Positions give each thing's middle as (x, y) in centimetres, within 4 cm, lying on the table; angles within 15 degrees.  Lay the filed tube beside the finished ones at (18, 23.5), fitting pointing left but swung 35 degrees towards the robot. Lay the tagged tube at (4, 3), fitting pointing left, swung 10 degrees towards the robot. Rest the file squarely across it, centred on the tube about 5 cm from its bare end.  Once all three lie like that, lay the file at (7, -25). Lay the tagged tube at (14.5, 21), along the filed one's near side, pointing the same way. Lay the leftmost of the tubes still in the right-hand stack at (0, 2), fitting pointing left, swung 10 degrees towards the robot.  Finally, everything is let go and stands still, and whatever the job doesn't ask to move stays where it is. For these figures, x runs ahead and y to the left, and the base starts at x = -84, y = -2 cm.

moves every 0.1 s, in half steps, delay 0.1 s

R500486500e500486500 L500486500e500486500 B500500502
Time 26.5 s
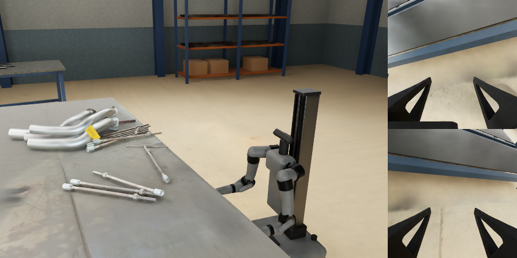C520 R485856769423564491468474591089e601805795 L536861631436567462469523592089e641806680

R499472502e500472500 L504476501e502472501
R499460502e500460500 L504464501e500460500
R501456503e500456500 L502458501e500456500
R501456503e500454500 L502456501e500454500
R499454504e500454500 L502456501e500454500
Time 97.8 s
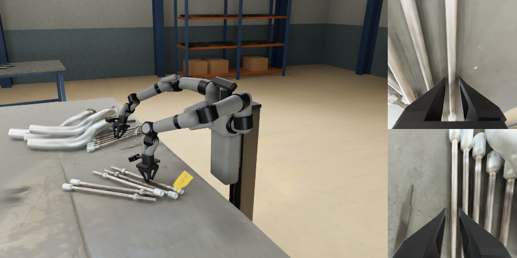C520 R385698736470590468427500569026e479614743 L449703611501600500557500582028e515614595

R492522489 L497476501
R492520489 L496458498
R495514493 L500428491
R496508496 L501404485499502502500
R496502498499502502474 L506396447498506504500
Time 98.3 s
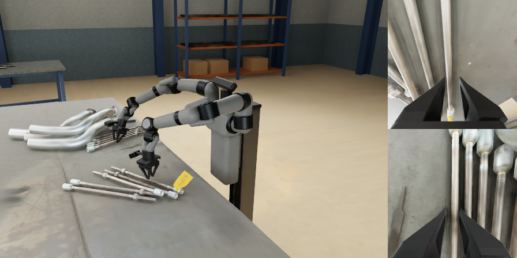C520 R384703734471590468427501568026e476616742 L450696611502600501558498582029e517610596

R496498498499502502474 L513402420498508504500
R499498497498500499488 L520422403498508504500
R501498498500500500488 L525436401496510503500
R501498498500500500488 L521452426498510504500
L515458443498506504500
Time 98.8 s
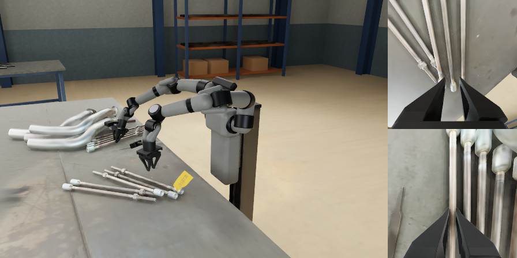C520 R383703734470590468428500569013e476616742 L453678593501600501564499577029e530598596

R500480500 L508474470
R500462500 L503486486
R501436498 L500492496
R498416499 L500492496
R499442506 L500492496
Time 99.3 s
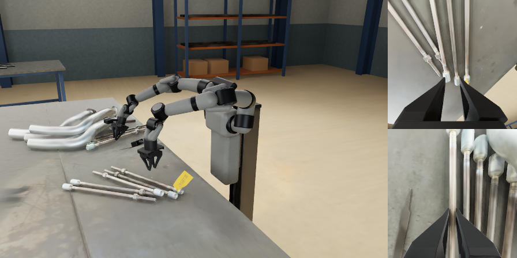C520 R383696733471590468428501569013e477614742 L455675589501600501566499575029e534596595

R501476507 L500490496
R504496506 L500492496
R506500505 L499494497
R504498504 L501496498
R504498504
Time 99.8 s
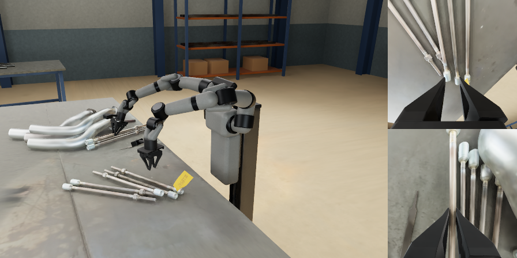C520 R383691733469590468428500569013e479612742 L455675588500600500566500575029e534596595

R504498504 L501496498
R503498504
R501496503
R501496503
R501496503
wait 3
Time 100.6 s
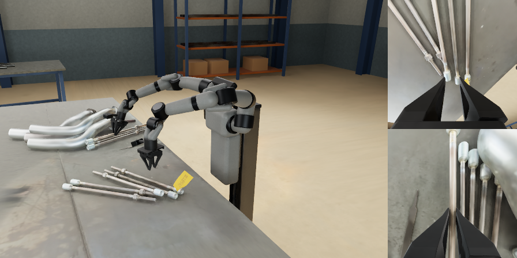C520 R383691734469590468428500569013e480611742 L455674588500600500566500575029e534596595

R516500486501492498490
R533500470500484500490
R560498443498472499490
R574492428499464502490
R584488417498460504490
R587486411498458504490
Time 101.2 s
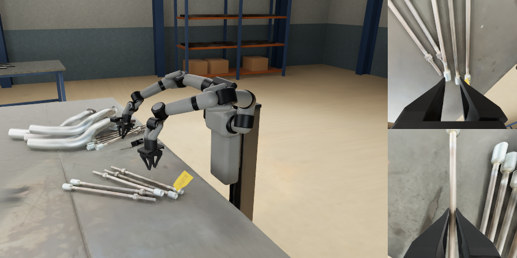C520 R397692722480590463415502552013e486608746 L455674588500600500566500575029e534596595

R588488412498456504490
R589490411498456504490
R592490410498456504490
R593492408499454502490e527496518
R593490408497454501490e519500516
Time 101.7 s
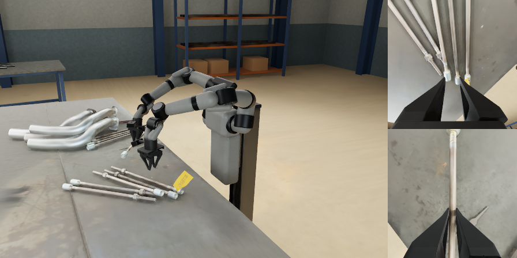C520 R422692700494590458401501516013e496604751 L455674588500600500566500575029e534596595

R591490407497458501490
R590490409497458501490
R593488403496454503490
R598498406500452500490
R601500405500452500490
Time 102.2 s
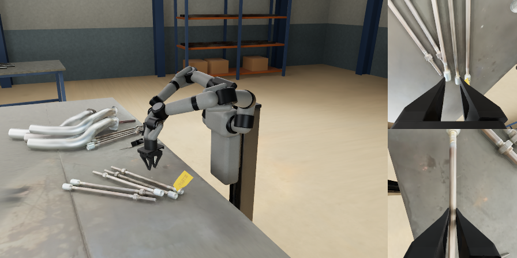C520 R445691678510590458402501478013e498603751 L455674588500600500566500575029e534596595

R590506413498458499490
R580514424498464499490
R546538456500478500490e456514480
R525556477498490499490e455524487
R505546489
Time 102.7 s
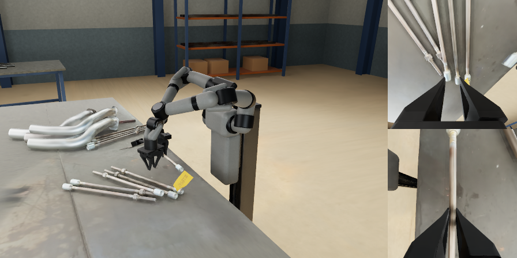C520 R464697662522590463413502451013e491603746 L455674588500600500566500575029e534596595

R498528490
R497516492
R497508492
R499502493
R498500495
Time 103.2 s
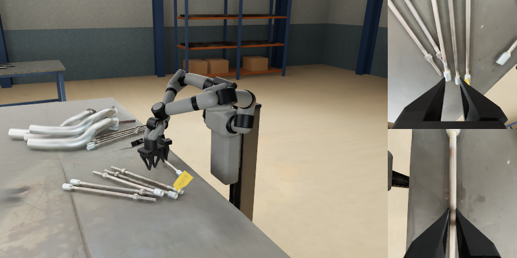C520 R464702661522590462413501451013e487606744 L455674588500600500566500575029e534596595

R498500495
R498500495
R498500495
R499498497
hold
hold
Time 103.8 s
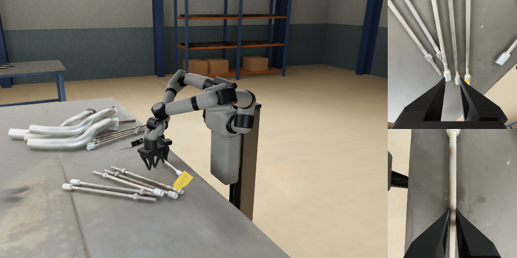C520 R464702661522590462413501451013e486606744 L455674588500600500566500575029e534596595

hold
R498498499500500500528
R498498499500500500528
R500498500500500500523
R500498500500500500505
R497482505
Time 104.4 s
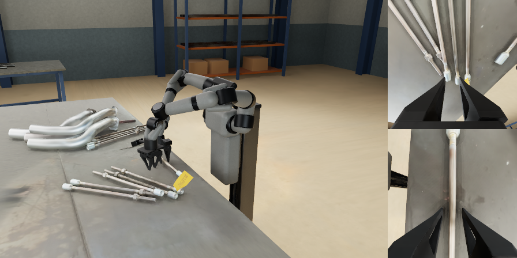C520 R464702661522590462413501451039e487606745 L455674588500600500566500575029e534596595

R494468513
R488442523
R482424531
R479412530
R480410526
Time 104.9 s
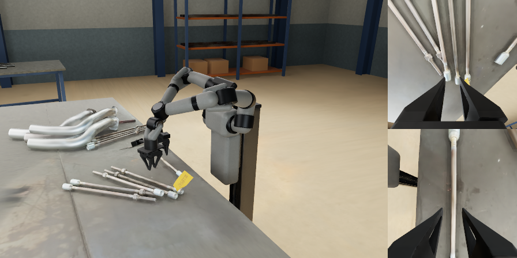C520 R461693666523590463413502451039e493603748 L455674588500600500566500575029e534596595

R486426520
R487444516
R494468508
R495480502
R498488499
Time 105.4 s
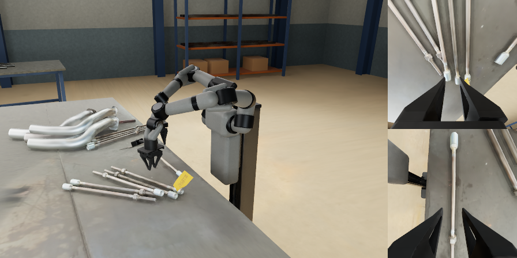C520 R459682670523590462413501451039e502602753 L455674588500600500566500575029e534596595

R498488499
R498488499
R498488499
R499490497
R498494499
R500496500
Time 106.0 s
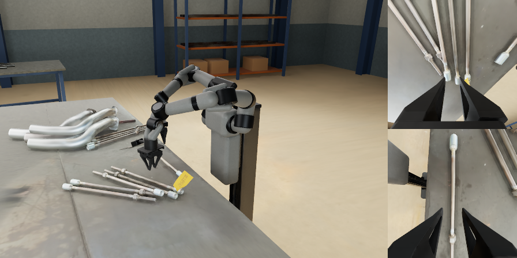C520 R458681670522590462413501451039e502602753 L455674588500600500566500575029e534596595

hold
hold
hold
hold
hold
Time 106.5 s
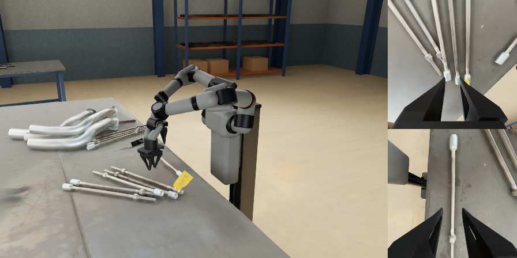C520 R458680670522590462413501451039e502602753 L455674588500600500566500575029e534596595

hold
hold
hold
hold
hold
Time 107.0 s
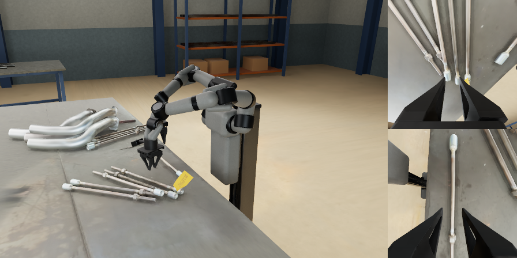C520 R458680670522590462413501451039e502602753 L455674588500600500566500575029e534596595

hold
hold
hold
hold
hold
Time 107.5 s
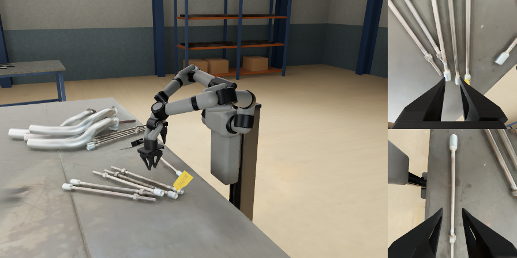C520 R458680670522590462413501451039e502602753 L455674588500600500566500575029e534596595

done
